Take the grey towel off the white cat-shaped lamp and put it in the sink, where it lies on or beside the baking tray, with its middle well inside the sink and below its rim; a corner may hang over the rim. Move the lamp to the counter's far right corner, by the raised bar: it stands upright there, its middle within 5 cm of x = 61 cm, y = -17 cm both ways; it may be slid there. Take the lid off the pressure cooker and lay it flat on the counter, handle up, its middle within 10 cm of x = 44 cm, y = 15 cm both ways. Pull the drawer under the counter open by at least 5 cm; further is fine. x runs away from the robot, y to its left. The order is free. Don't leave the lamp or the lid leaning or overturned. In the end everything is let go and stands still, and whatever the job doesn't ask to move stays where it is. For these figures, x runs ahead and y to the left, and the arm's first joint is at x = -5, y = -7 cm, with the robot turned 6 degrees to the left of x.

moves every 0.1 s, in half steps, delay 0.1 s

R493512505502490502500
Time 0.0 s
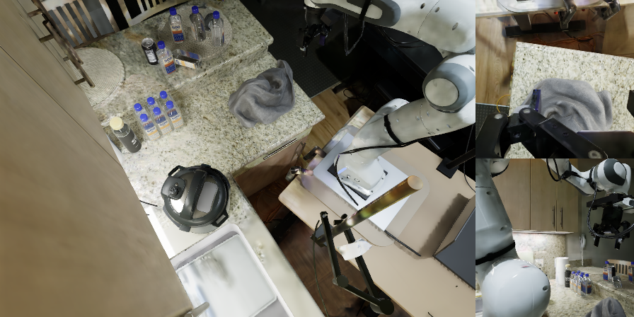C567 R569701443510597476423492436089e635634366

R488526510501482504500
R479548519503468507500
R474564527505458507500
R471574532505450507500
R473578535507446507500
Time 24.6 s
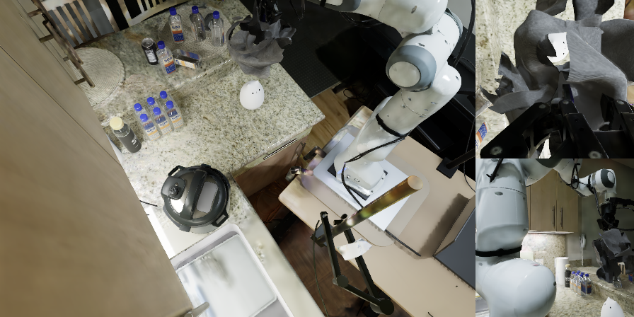C567 R526686461500600500550500413031e615635383

hold
hold
hold
hold
hold
hold
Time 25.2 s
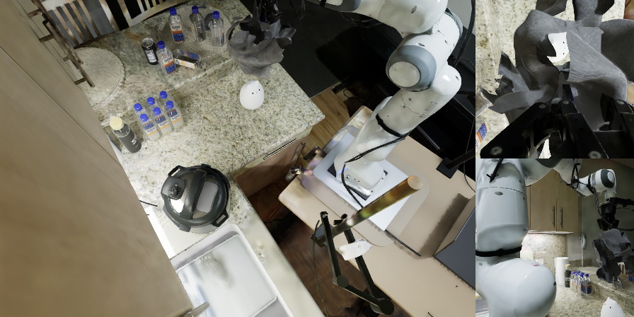C567 R526686461500600500550500413031e615635383

hold
hold
hold
hold
hold
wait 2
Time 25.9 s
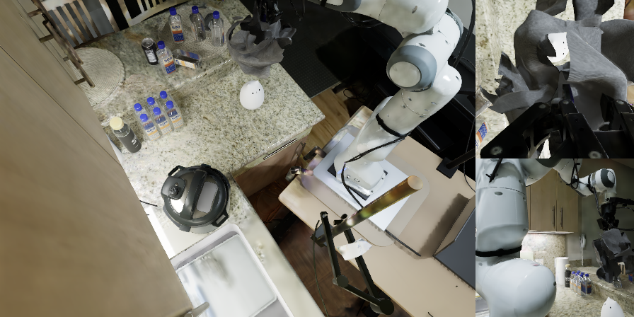C567 R527686461500600500550500413031e616634383

hold
hold
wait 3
R496496473500496502490
R492492444500494502490
R487488417497492504490
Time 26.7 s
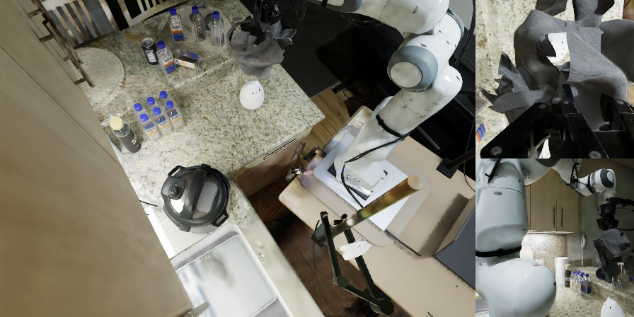C567 R527686459500600500550500414031e617634382

R488486399497492504490
R489486393497494504490
R494490414
R494492414495498503490
R492492412493498503490
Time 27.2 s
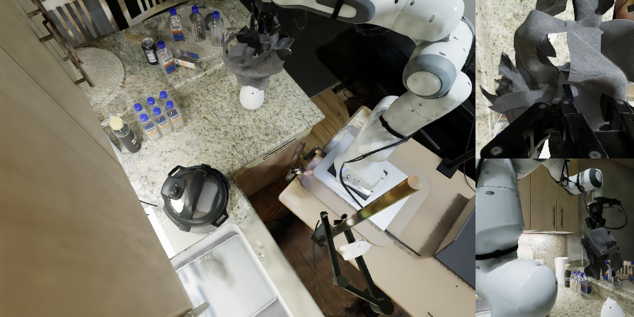C567 R524683444499600500556501417031e622633377

R490492402493498503490
R491492418493498503490
R494490414
R494490410494498501490
R494488402494496501490
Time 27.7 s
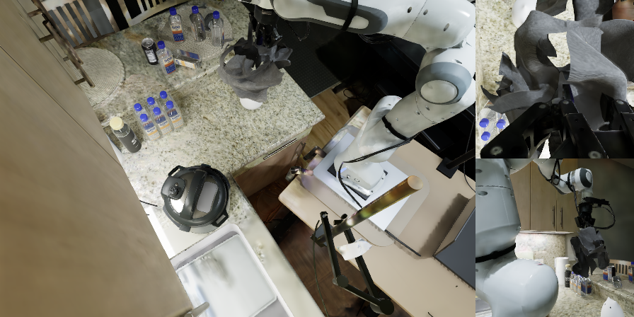C567 R522682429497600499559501419031e627633373

R496490417494498501490
R496490415494498501490
R496490411494498501490
R494488402494496501490
R496490417494498499490
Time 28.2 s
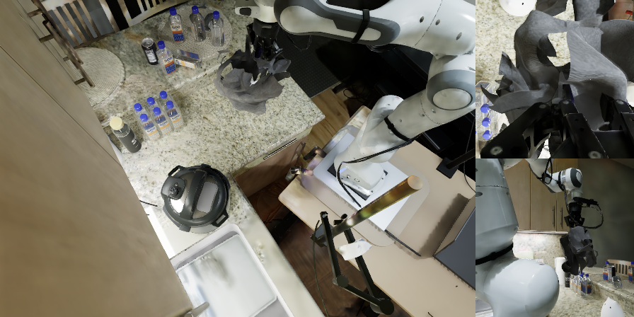C567 R520680414495600498562501422031e631634370

R496490415494498499490
R496490413494498499490
R496490402494496501490
R497492419494498499490
R498492417494498499490
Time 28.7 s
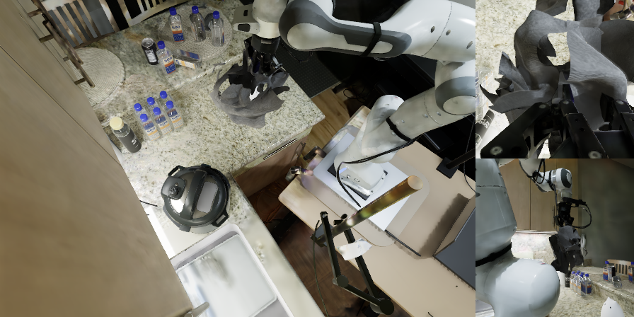C567 R519678398494600497565501424031e634634367

R498492413494498499490
R498494403492496501490
R499494419494498499490
R500494417494498499490
R498494413494498499490
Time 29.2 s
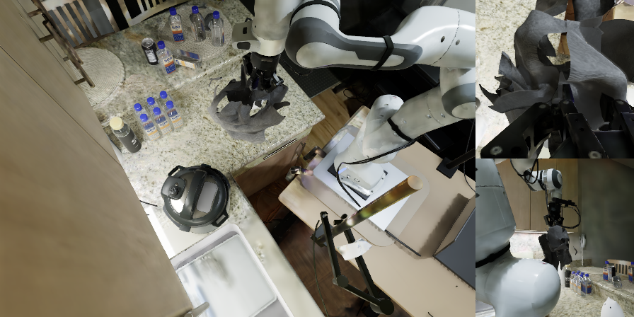C567 R518677383493600495568501427031e637634365

R498496403494496501490
R499496419494498501490
R499496419494498501490
R498496415494498501490
R493498406494496501490
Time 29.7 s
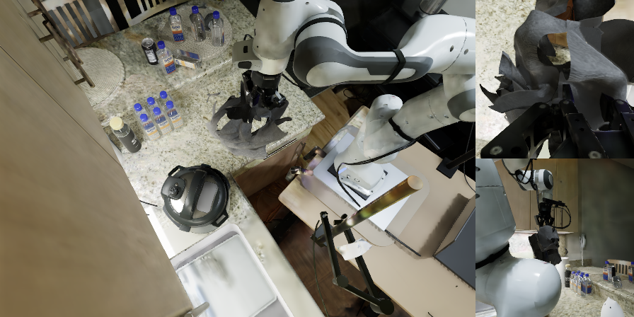C567 R518677368493600494571501430031e639635364

R493498420
R491498418495498503490
R490498414493498503490
R489498404493496503490
R491498420493498503490
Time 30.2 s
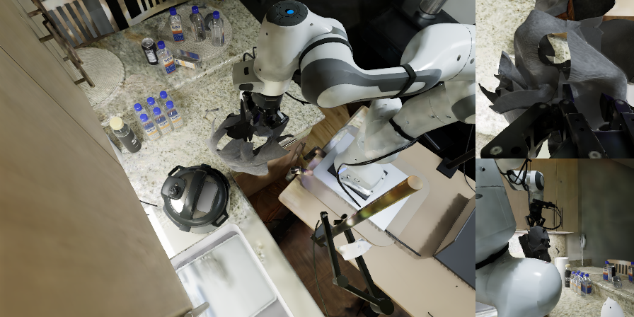C567 R518677353493599492574500433031e639635363

R491498418493498503490
R490496414493498503490
R489498404493496503490
R489496420494498501490
R488496415494498501490
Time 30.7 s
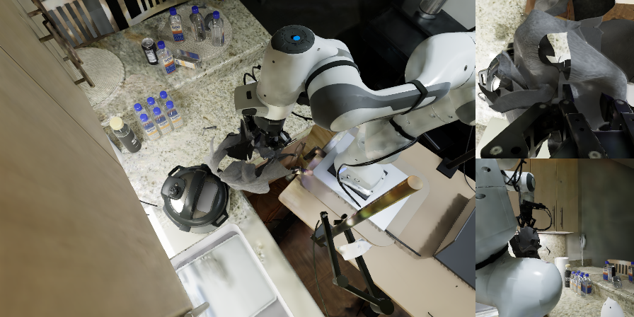C567 R518678338491599491577501436031e640635362

R484496413492496501490
R480496400492496501490
R480496414492496501490
R476498410492496501490
R473500407492496499490
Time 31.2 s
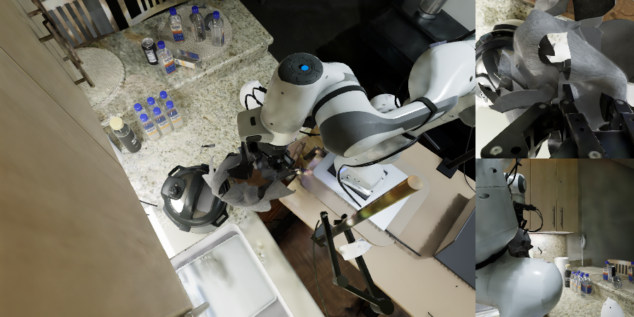C567 R519680323490599491579503439031e639635361

R470502397490496499490
R472500411490496499490
R470504411490496499490
R468506409490494499490
R466510400490494499490
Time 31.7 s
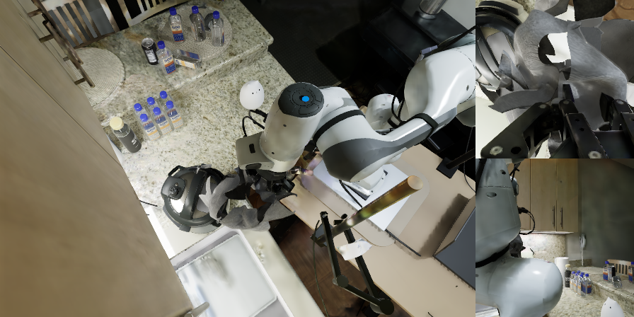C567 R518683309489599489581503442031e635635361

R468508415492496499490
R463512416492496499490
R459516417492494501490
R456522411492494501490
R460516426492496499490
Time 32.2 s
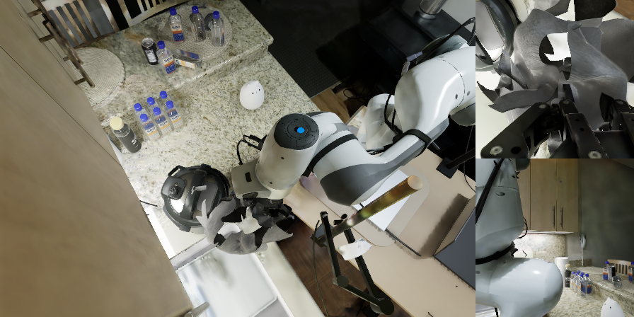C567 R515688294488598485584502445031e628635360

R458522425492496499490
R454524425492494501490
R449532416490494501490
R455524429492496501490
R456528427490496499490
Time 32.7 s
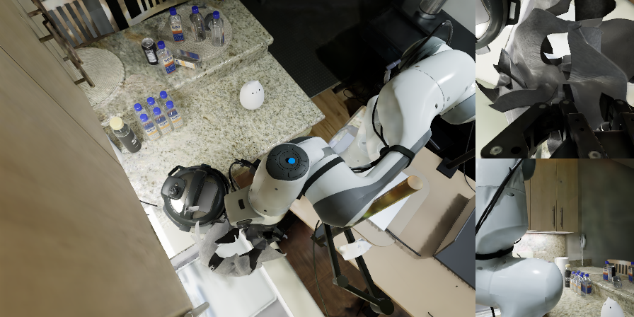C567 R511695282487597482586502449031e619635360

R452530427490496499490
R449536418490494501490
R453528431490496499490
R453536431490496499490
R453540431490496499490
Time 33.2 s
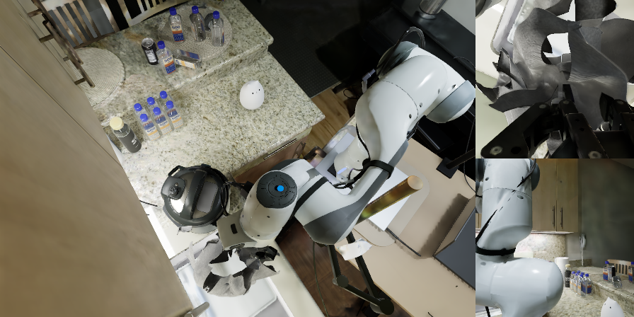C567 R506703270486597479588502453031e608636361

R452548427490494501490
R456538437490496499490
R458546442490498499490
R457552443490500499490
R457562443492500499490
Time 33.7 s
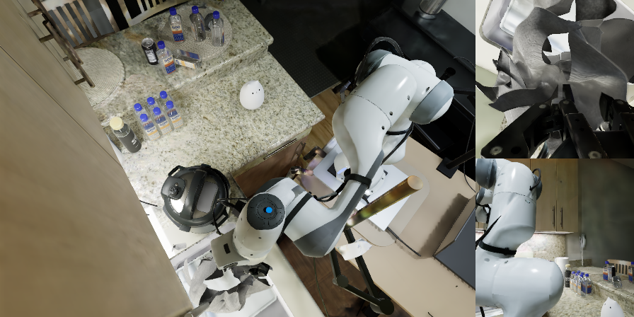C567 R502714261486596475591502458031e597640360

R462552452492500497490
R463560458494502497490
R461564464
R461574464498504498490
R466562469
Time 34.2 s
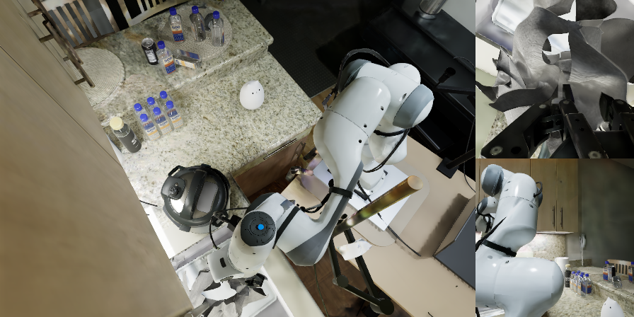C567 R500727254487596474591502459031e588644358

R467568473498504498490
R467572477498506498490
R466580481498506498490
R470568484498506498490
R472574484498506498490
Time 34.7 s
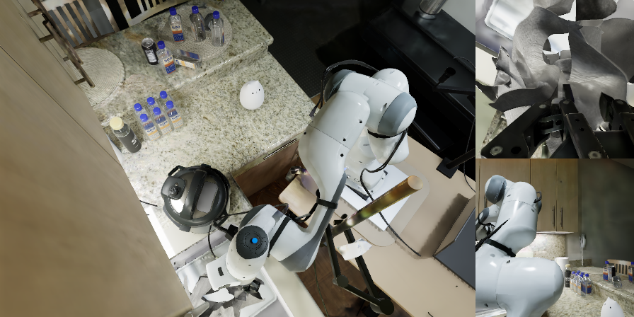C567 R499741251488596475592501460031e581649356

R474578486498506498490
R474588486
R477572489
R477578489
R479582491500506500490
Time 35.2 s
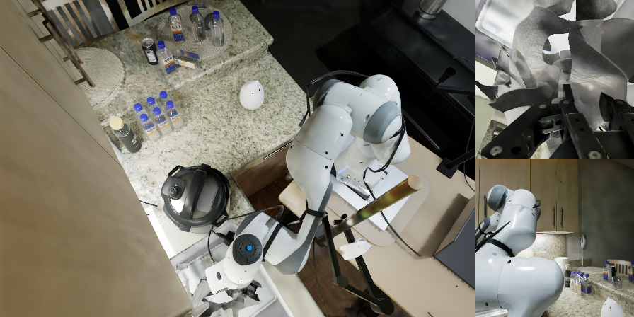C567 R497756249489596475592500460031e575655353

R479592493
R481576493
R483580494500506498490
R482584497
R480570497
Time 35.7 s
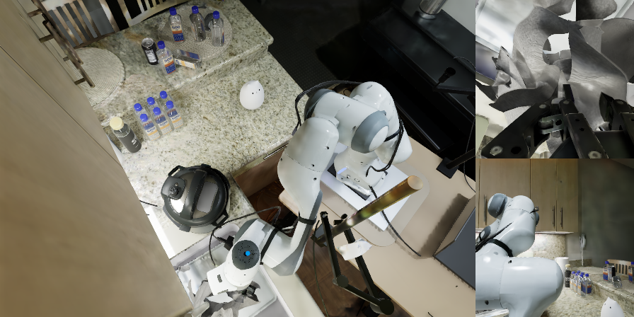C567 R497771248489597476592500460031e570661350

R482578499
R482584499
R484594502
R487600504
R488576502
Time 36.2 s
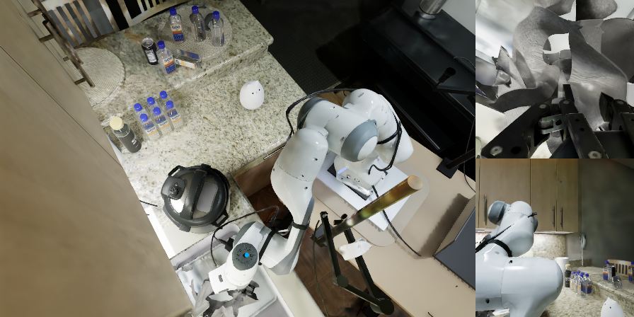C567 R497785249489597476592500460031e566667347

R487570504
R485560504
R485556504
R485548504
R486544502
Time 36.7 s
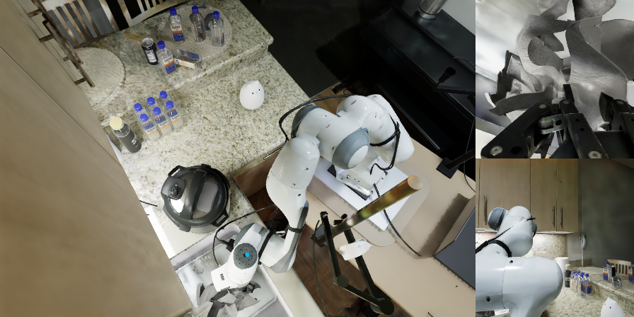C567 R498797250490597476592500460031e563672344

R484540502
R484536502
R484534502
R484534502
R484534500
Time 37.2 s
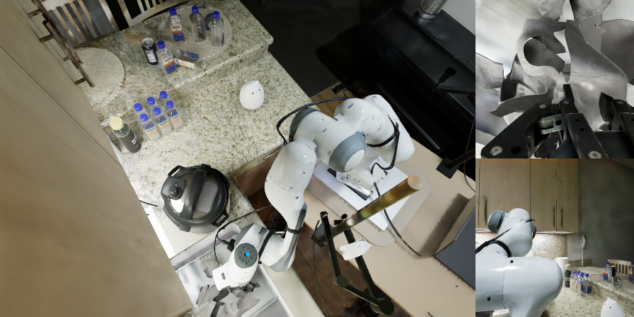C567 R499802250490596476592500460031e562675343

R484534500
R484530500e482530499
R482526499e484528502
R482522499
R482518499500506498540
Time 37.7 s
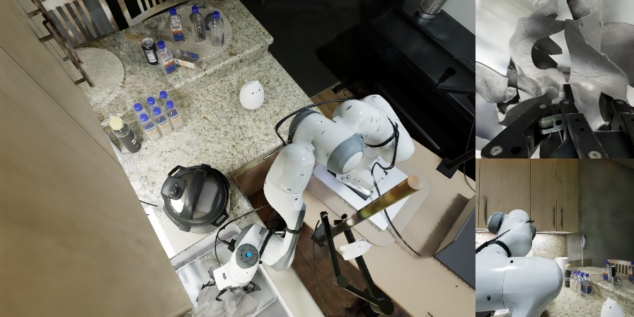C567 R499804251489597476592501460031e561676343

R482516499500506498540
R482514499500506498540
R486514500500504498540
R490512501500502498540
R496506499500502498532
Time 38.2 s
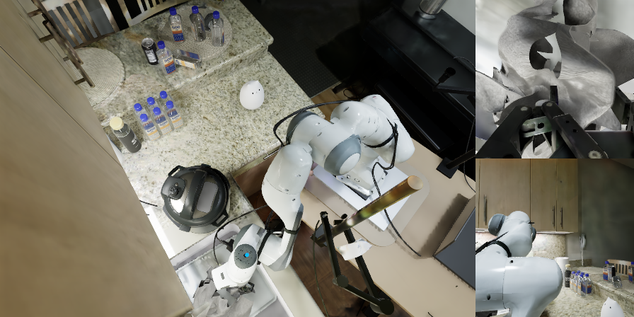C567 R497806250488596476591501458062e560678343

R500502500500500498523
R504496501502500498513
R504496501
R504496503
R504496503
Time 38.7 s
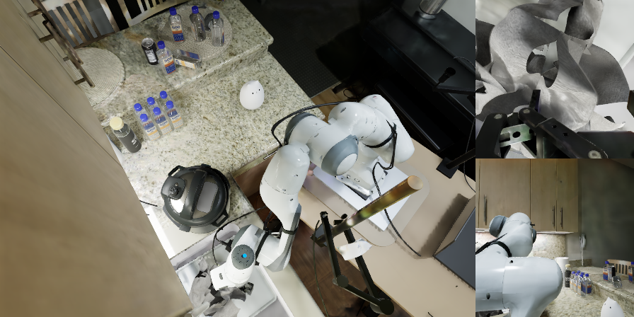C567 R496807250489597476590500457089e559680343

R501498504
R501498504
R501498504
R501498504
R502498502
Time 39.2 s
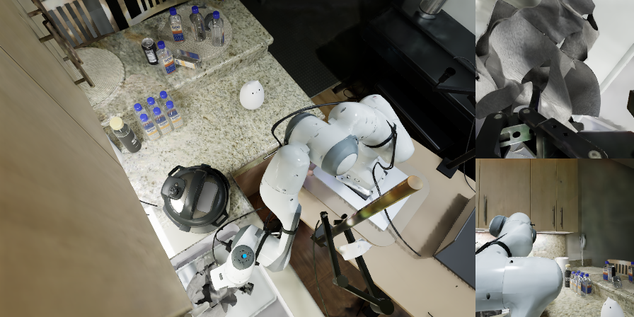C567 R496807250489597477591500458089e559679343

R502498502
R501498504
R502498502
R502498502
R502498502
R502498502
R502498502
R502498502
R502498502
R503500505
R504500503
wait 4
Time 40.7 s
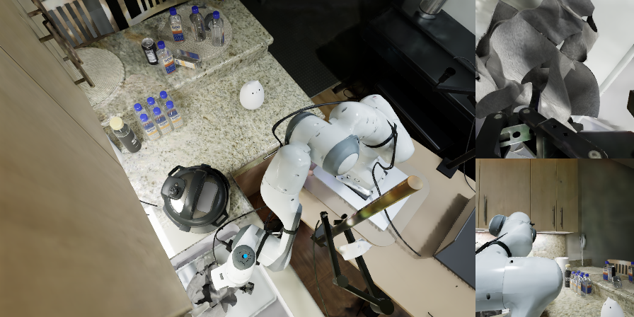C567 R497806251489597477591500458089e560678343

hold
R500472500
R504442503
R509398507
R516364514
R527346534
R537344554503498496500
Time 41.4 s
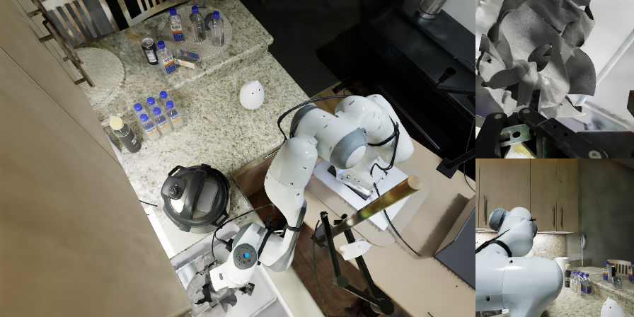C567 R496793250487596477590501457089e563671346

R549360584509496493500
R556374603513494492500
R560388618516494490500
R561394624515494492500
R563402628515492492494
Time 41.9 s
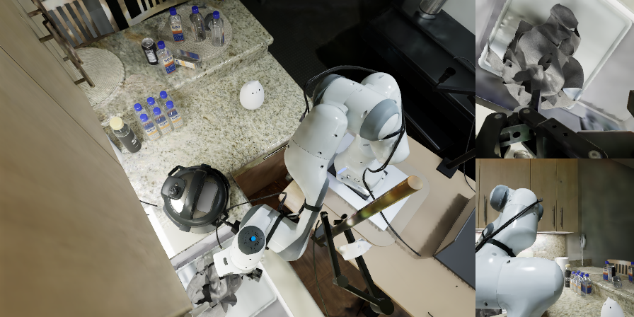C567 R503768264491598483590501456089e577652356

R562406632515492492494
R554420621513492494494
R545432607511492495500
R539444596510492497500
R529460567506492499500
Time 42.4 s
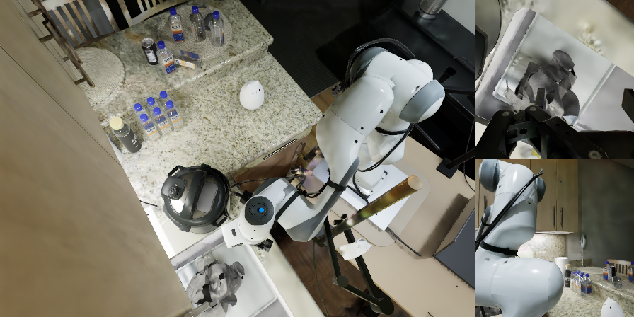C567 R512754287496600493590500456081e597640362

R523464564504492499500
R523468566505492497500
R521466578505492497500
R513470562504492499500
R513472564504490499500
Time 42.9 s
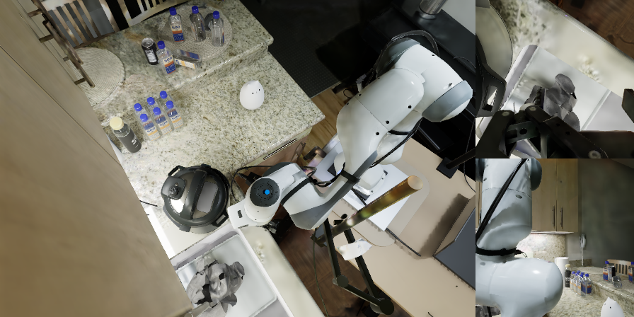C567 R517749302499600499590501456081e610636362

R515476569505490497500
R515478579505490497500
R509480562503492496500
R509484564502492498495
R509486566503490496495
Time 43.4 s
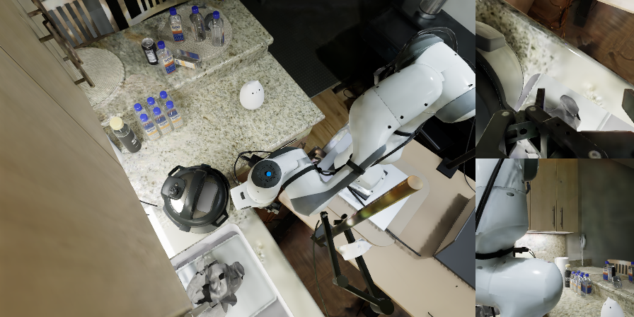C567 R520747317501600505590501456080e619635362

R511488576505490497500
R508488560503490496500
R505488561503490496500
R505490567505490497500
R505490577505490497500
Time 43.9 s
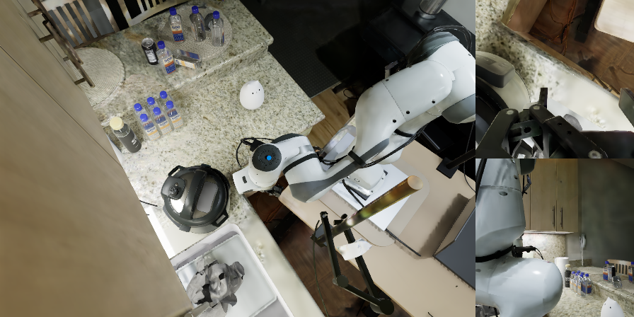C567 R523746331503600509590501457076e625634362

R501492563504490499500
R498494568507490497500
R498496574508488497500
R496498586510488497500
R492496572508488497500
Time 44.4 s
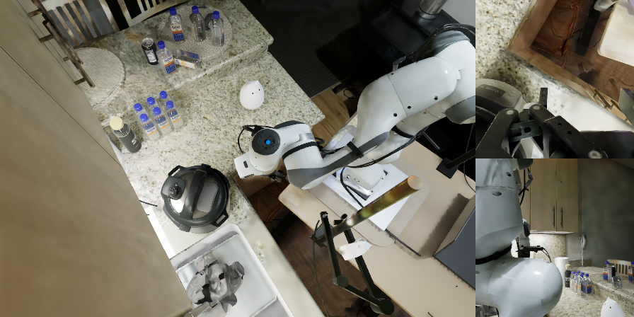C567 R525746346506599513590500457076e629634362

R492498574508488497495
R489500577508488497495
R488504587509488495500
R486502571508488497500
R482504572508488497500
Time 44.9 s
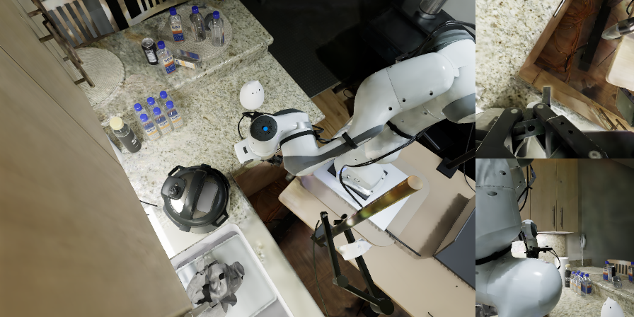C567 R526747361508598518590501457071e629634363

R479508576508488497500
R476512585509488495500
R474512569507488497500
R468518568507488497500
R464524572507488497500
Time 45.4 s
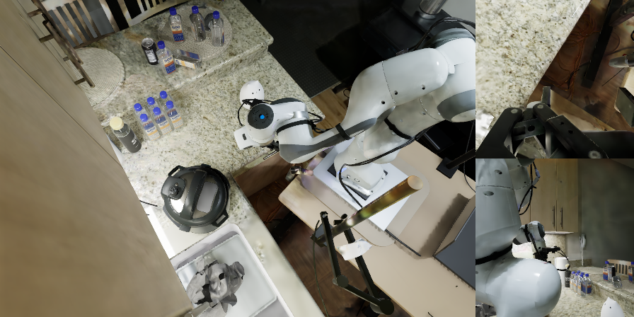C567 R527748376511596524590501457071e628634364

R458528581507488497500
R459526565505488497500
R454530566505488497495
R450532570505486497495
R444534579505486497500
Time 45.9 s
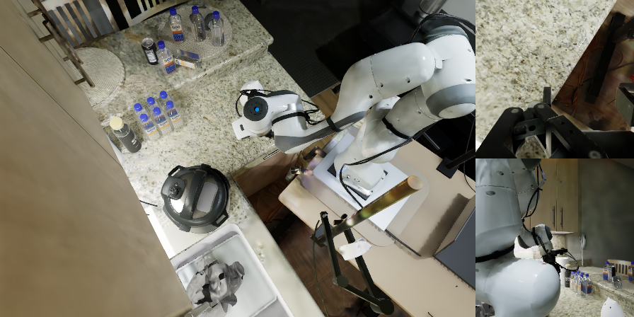C567 R526752390513594530590501457068e623634366

R447528563503488496500
R442528567503488496500
R439530572505488497500
R436534582505488497500
R440530566502490498500
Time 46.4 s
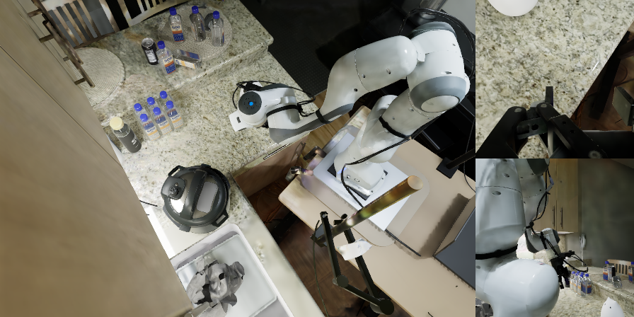C567 R524756404515592535591501459066e616634370

R440534568502490498500
R437536572505490497500
R436538582507490497500
R438534566502492498500
R438538570502494498495
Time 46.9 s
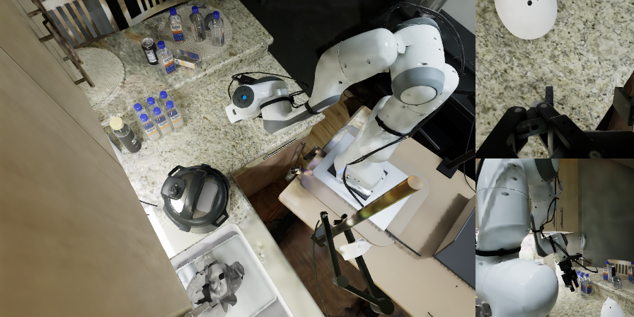C567 R521760418517590540592500461066e608635376

R438538570504494499495
R437538572504494501500
R440538564504494501500
R445534549502494500500
R446530539502494502500
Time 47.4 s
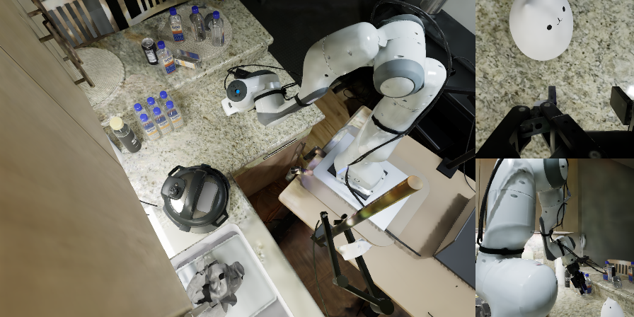C567 R518764431519588544592499461061e601638382

R449526533502494502500
R449524531502494502500
R452524528
R454524526
R454524524
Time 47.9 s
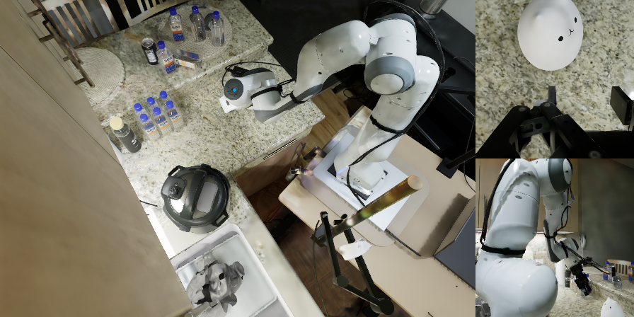C567 R516766436520587545592499462061e597639385

R456524524
R456522524500494502500
R457522520500494502500
R458520514500494502500
R458518508499494504500
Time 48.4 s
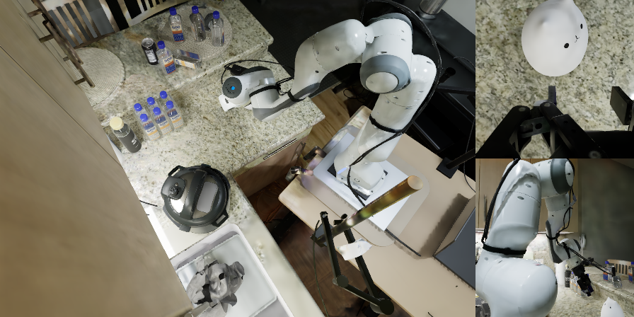C567 R516767439521586546592499461061e596640386

R461518507499496504500
R461516507499496504500
R461516505497494504500
R465516503
R475514503
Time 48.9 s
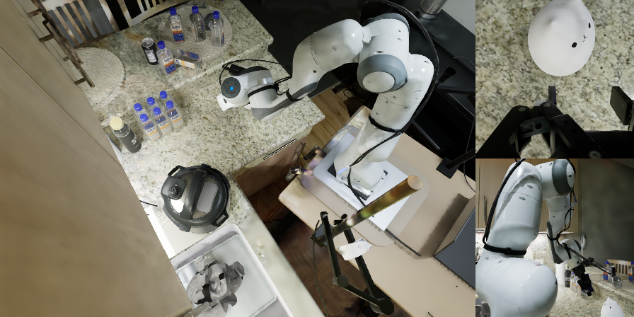C567 R514768440519586547593500462061e594641387

R488508502
R496502501
hold
R502494498
R505494497
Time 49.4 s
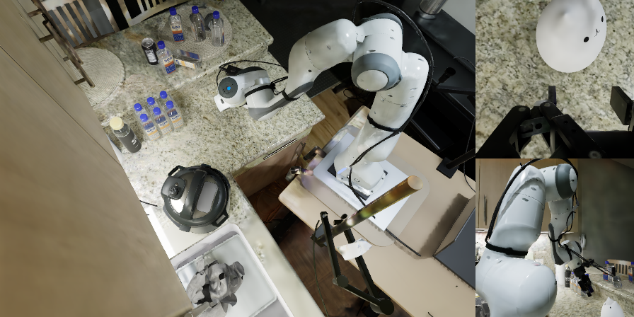C567 R510770440518587546593500463061e592642389

R504496499
R506496499
R506496499
R506496499
R506496499
R506496499
R506496499
R506496499
